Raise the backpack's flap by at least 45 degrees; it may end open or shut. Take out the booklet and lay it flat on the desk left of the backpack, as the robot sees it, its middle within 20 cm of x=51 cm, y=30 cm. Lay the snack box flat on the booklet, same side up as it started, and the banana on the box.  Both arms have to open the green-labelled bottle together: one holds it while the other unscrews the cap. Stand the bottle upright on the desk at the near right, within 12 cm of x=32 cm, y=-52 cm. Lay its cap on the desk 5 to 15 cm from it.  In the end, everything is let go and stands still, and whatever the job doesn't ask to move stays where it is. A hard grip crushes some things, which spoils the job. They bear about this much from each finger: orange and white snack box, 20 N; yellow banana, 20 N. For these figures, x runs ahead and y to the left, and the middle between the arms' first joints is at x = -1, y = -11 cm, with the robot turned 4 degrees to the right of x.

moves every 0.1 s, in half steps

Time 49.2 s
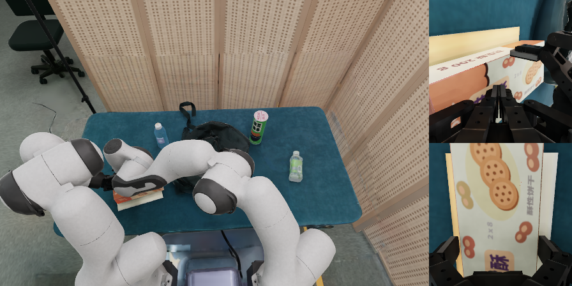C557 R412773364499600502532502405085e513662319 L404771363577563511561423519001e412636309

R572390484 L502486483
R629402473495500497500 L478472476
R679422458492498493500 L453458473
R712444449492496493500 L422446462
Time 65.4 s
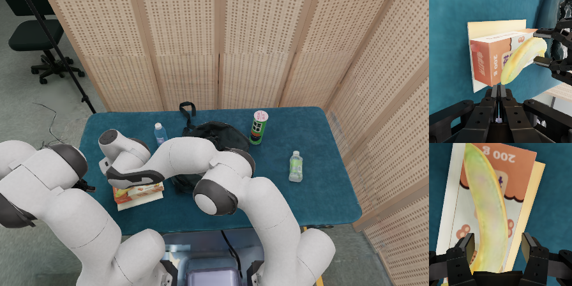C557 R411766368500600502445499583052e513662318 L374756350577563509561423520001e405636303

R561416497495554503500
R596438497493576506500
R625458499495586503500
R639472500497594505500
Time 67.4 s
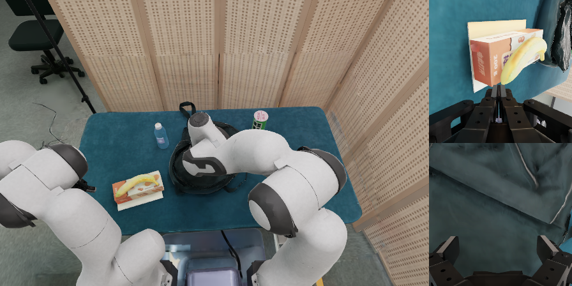C557 R496751385505599509597497474085e549625296 L374756350577563509561423520001e404636303

R630502504509598502500
R630504504509598502500
R630504504508598500500
R630506502506598501500
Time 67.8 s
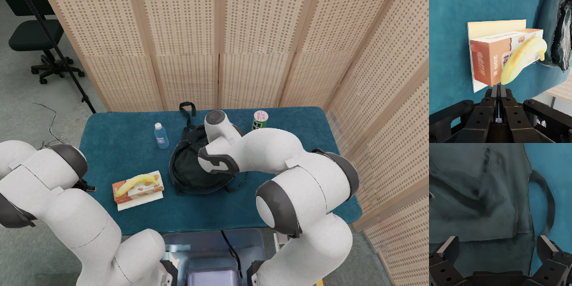C557 R515751388511599509572499430085e553624295 L374756350577563509561423520001e404636303

R629506500506598499500
R629508498503598497500
R629508498502598498500
R627508499502598498500
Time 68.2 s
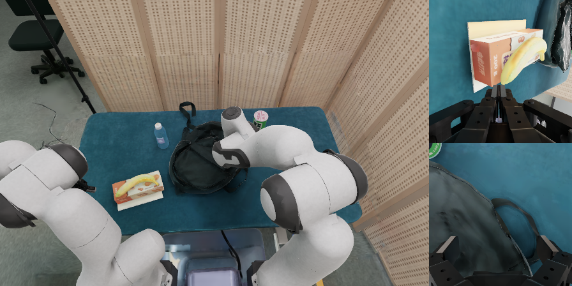C557 R532752391516599505535500406085e556624296 L374756350577563509561423520001e404636303

R627510501502598498500
R624512503501598496500
R620516506499598496500
R617520509497598497500
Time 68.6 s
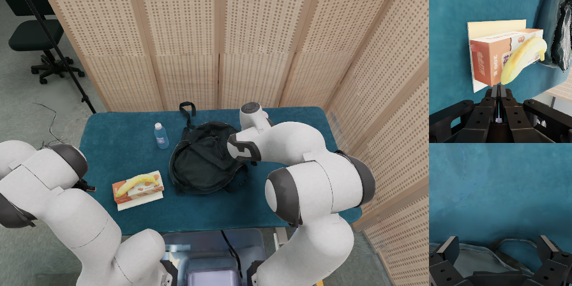C557 R554753392520598497479501402085e559624298 L374756350577563509561423520001e404636303

R615524511498600498500
R614530514496600499500
R612532514496600501500
R612534514496600501500
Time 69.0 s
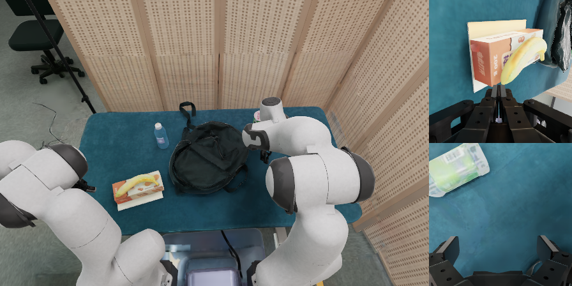C557 R572755394517598487434501425085e561626303 L374756350577563509561423520001e404636303

R612534514496600501500
R611536512494600501500
R611538512494600501500
R605542512494596501500e528542570
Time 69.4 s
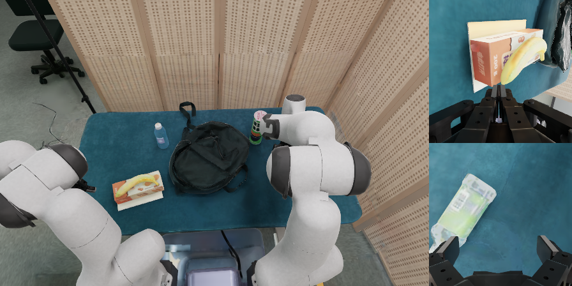C557 R590758395509597479406501466085e563630311 L374756350577563509561423520001e404636303

R601544512494594501500e532544569
R582548511495580503500
R563548509495570505500
R537542508497552505500
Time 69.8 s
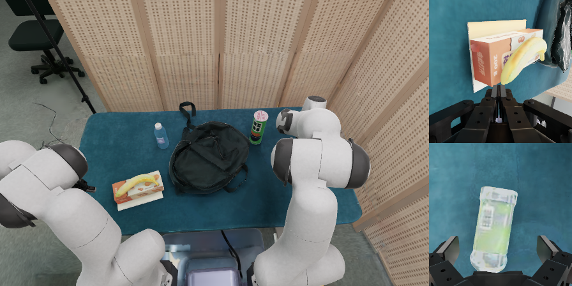C557 R605764396500597475400502506085e567635319 L374756350577563509561423520001e404636303

R520534508497538505500
R506524507499522504500
R497514505499514504500
R495508503499508504500
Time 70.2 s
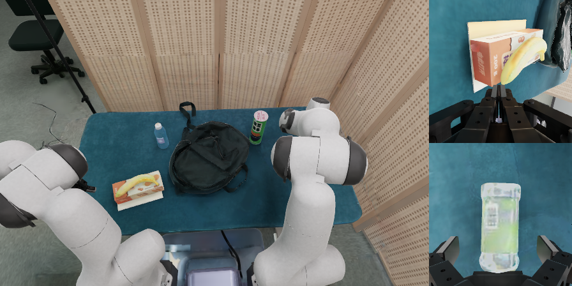C557 R607766396498597475401502516085e568638322 L374756350577563509561423520001e404636303

R496506501499506504500
R496506501501506504500
R496508499501506504500
R498508498501504504500
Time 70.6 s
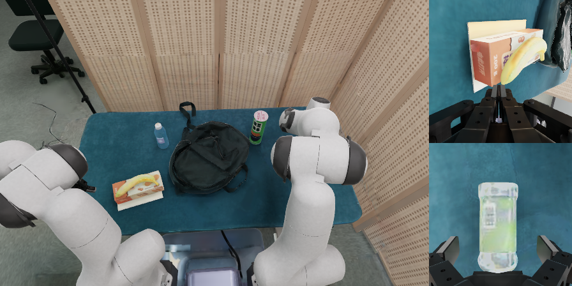C557 R606767397497597475402501518085e568638322 L374756350577563509561423520001e404636303

R500506498
R502504500
hold
hold
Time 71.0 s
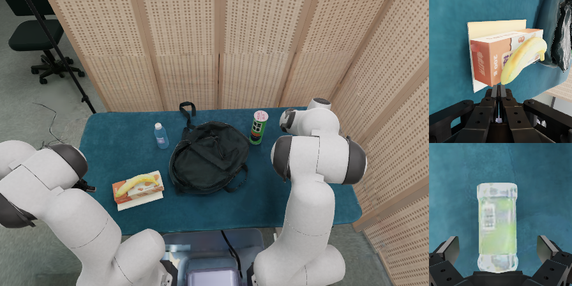C557 R606767396496597475402501519085e568638323 L374756350577563509561423520001e404636303

hold
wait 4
R499514496
R499528494
R500550492500502500500
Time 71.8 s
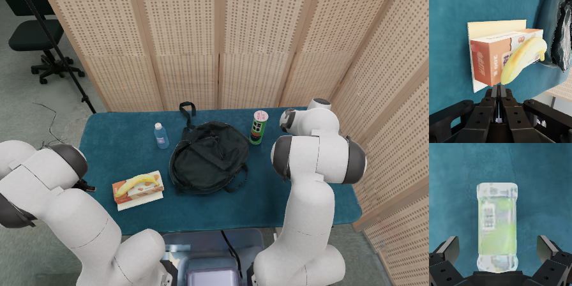C557 R606768396495596474402500519085e568639323 L374756350577563509561423520001e404636303

R500568490
R502578491
R503580493
R501566496
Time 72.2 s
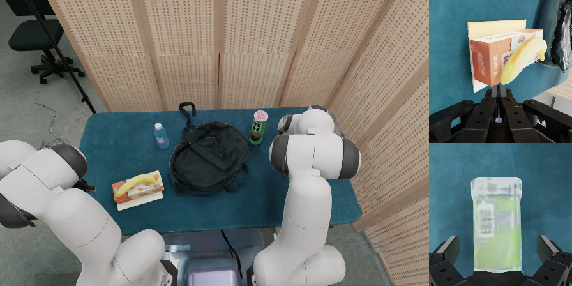C557 R606779395495596473402500520085e568643328 L374756350577563509561423520001e404636303

R502550498
R502530502
R501514504
R501504506504500499460
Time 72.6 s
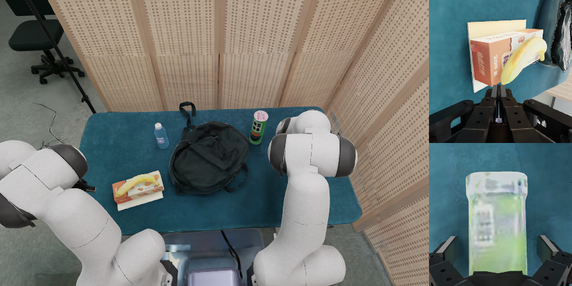C557 R606784394495596473402500520083e568646330 L374756350577563509561423520001e404636303

R501500506504500499460
R501500506504500499460
R503500505504500499460
R501500504502500500460
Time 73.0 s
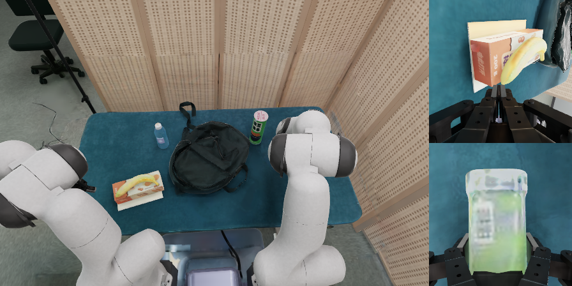C557 R606784395495596474402500520055e568646330 L374756350577563509561423520001e404636303

R500500500502500500460
R500500500502500500460
R500500500502500500460
R500500500502500500460
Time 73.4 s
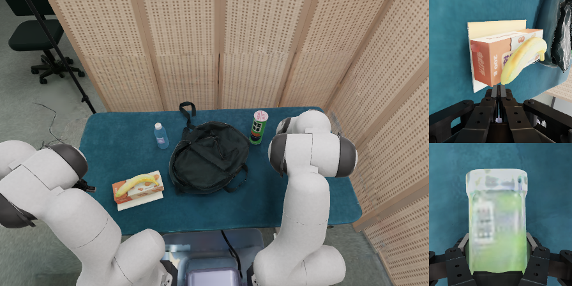C557 R606784395495596474402500520053e568646330 L374756350577563509561423520001e404636303

hold
hold
hold
hold
R499500496
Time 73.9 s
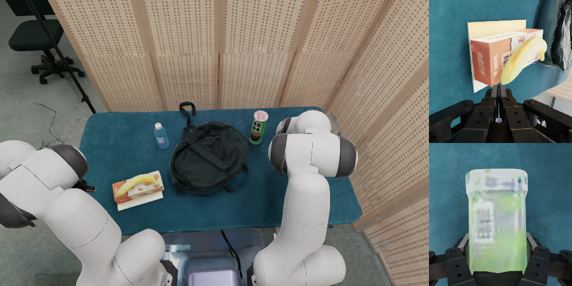C557 R606784396495597475402500520053e568645330 L374756350577563509561423520001e405636303

R499500496
R499500496 L510494500498506502499
R499500496 L523486501499514504499
R499484496 L558476504500532508499
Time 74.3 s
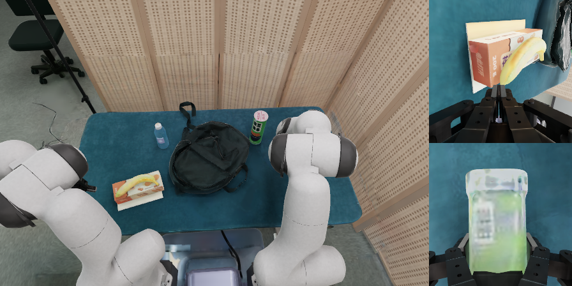C557 R606784396495597475402500520053e568645330 L375756351577563508561423519001e406636304

R499470496 L593466502499550513499
R499450494508490500490 L638458502500570518499
R499430494518480498490 L670456501501582524499
R497418486532466497490 L690460497506588525499
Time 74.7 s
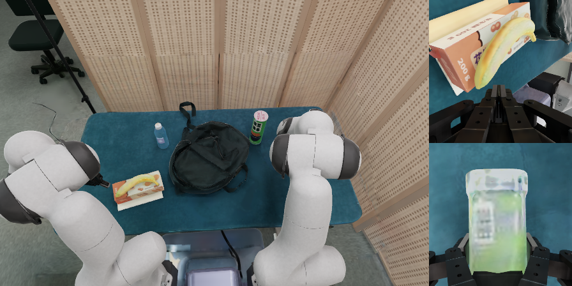C557 R607780397497598482401499514053e569642326 L393752355571568483569427497001e414632303

R492414475544454496490 L693464492510590526499
R485418460551448499490 L689470485514590526499
R477422450552444503490 L680474479518590525499
R472432447549448508490 L673478478519590522499
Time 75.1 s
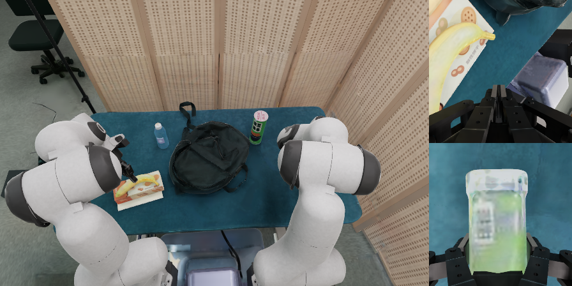C557 R607771396500600505400500492053e570632314 L419748358553575461567434466001e428626299

R472438449545452510490 L669478479521590520499
R476446456541458509490 L664480482522592518499
R477454462537460510490 L661482487524592515499
R474460467536460513490 L658484490525592513499
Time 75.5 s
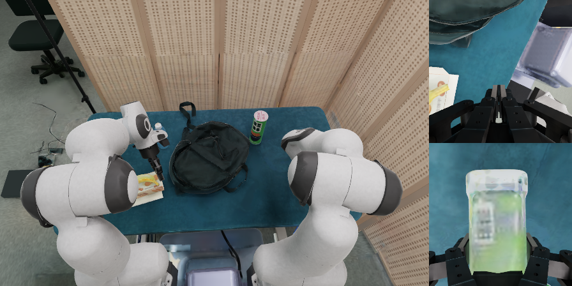C557 R604764389491595528405500468053e573625300 L452745359523583449544444429001e440623294

R471464472534460515490 L656484494527592510499
R465464473537456518490 L653484497528592508540
R457464473541450526490 L652482503528590504540
R449462472546446533490 L654480511527590502540
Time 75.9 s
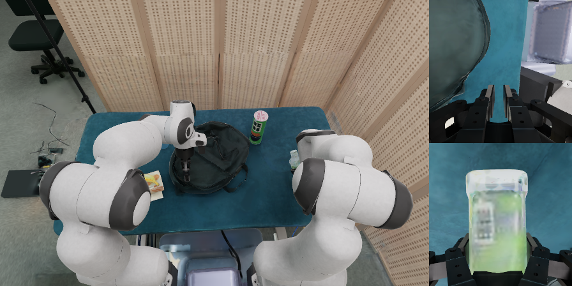C557 R600762382476588540414500449053e574623294 L479743359499590455507456411016e447622291

R446462471549442538490 L653480517526592498540
R446466469551442544490 L657484523524592497531
R446472469549442546490 L661488526523592495523
R446480469546444549490 L666492527521590491515
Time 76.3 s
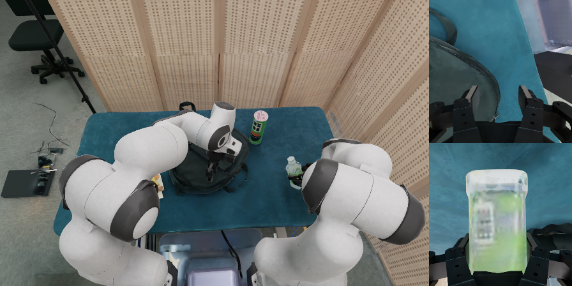C557 R594759376451573547430499429053e577622290 L502740360486594470469467411045e453623291

R448492470542442552490 L670496528518590490507
R453510472536440553490 L670496530516592488500
R461522474531438557490 L675496531513592487500
R476536483524442554490 L677498531513592485500
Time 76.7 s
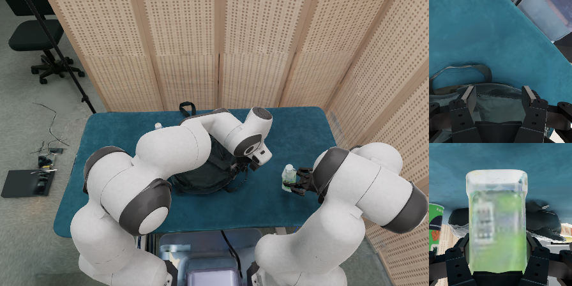C557 R584758368421545541454501411053e586628301 L532737362484598488426480436052e460627297

R487544488518446551490 L681498530511590483500
R497556497510460537490 L682500527508590482500
R503562503505472523490 L686500526506590482500
R503550505503482516490 L675504525504586483500
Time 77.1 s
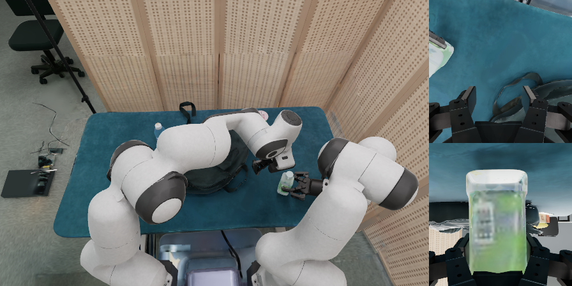C557 R583766367410531531468500405053e596640315 L556736364490599497405490470052e467632304

R501532506503486512490 L669508522502580483500
R503510505502488510490 L644518519501566487500
R505502505502490508490 L623524518502556489500
R505502503501492506490 L589526515501540494500
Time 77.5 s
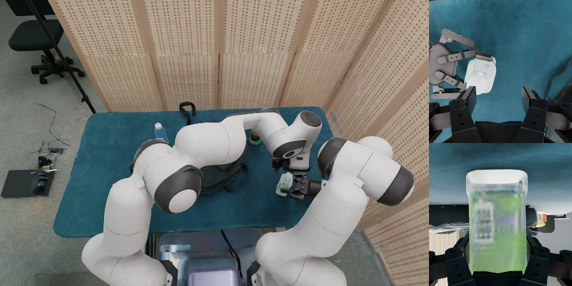C557 R583770367408528529470500405053e598644319 L579737365499600499400499508052e476642313

R505502503501492506490 L564524512501530496500
R505502503501492506490 L539516510502518500500
R505502503501492504490 L522508507504512501500
R504502501501492504490 L513502503505508503500
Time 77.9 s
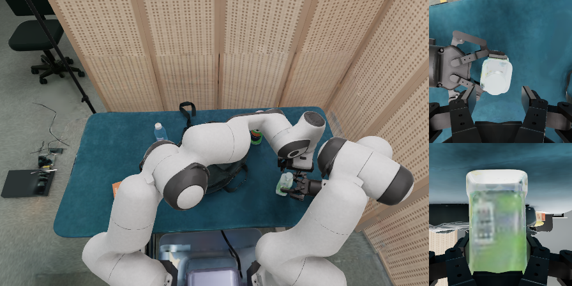C557 R583770367408527527472500404053e599645320 L585740367502600497401502515052e480647316

R504502501501494504490 L508498500507506503500
R504502501 L506498499507506503500
L504498499505506505500
L503500497505504503500
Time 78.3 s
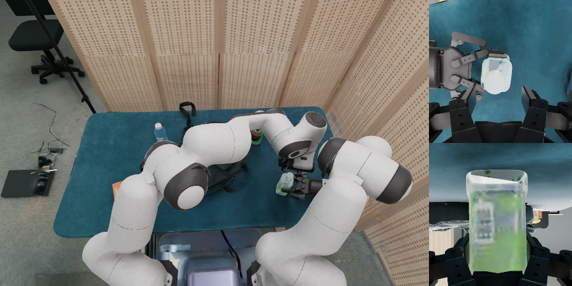C557 R583770368406525525474500403053e600647321 L585740367501600499401502517052e480647316

hold
hold
L497502503
L495500503
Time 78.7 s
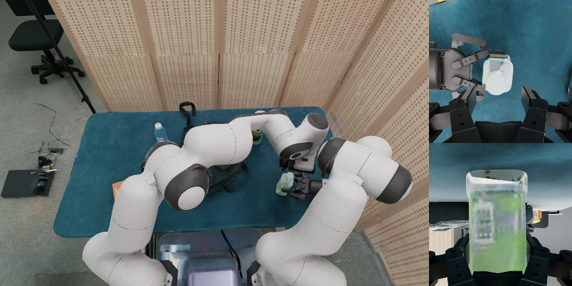C557 R583770368406525525474500403053e600647321 L586740366501600500402501518052e481647316

L497500503
L497500503
hold
hold
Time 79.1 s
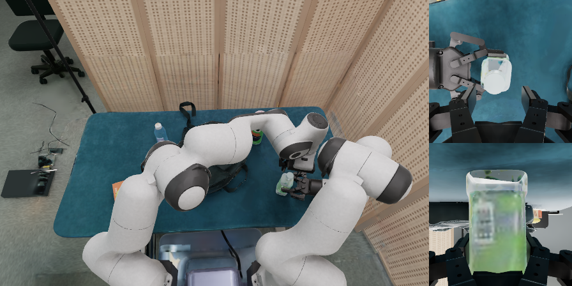C557 R583770368406525525474500403053e600647321 L586740367500600500402500518052e481647316

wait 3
L502512498
L505526497
L507544496
L509558496
L510554498
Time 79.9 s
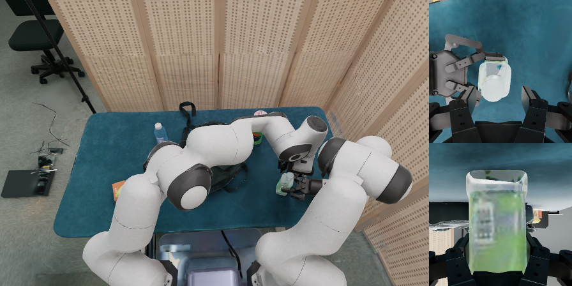C557 R583770368406525525474500403053e600647321 L585745366498600499402499519052e482649317

L510548500
L509530502
L509514502
L507506503503498495460
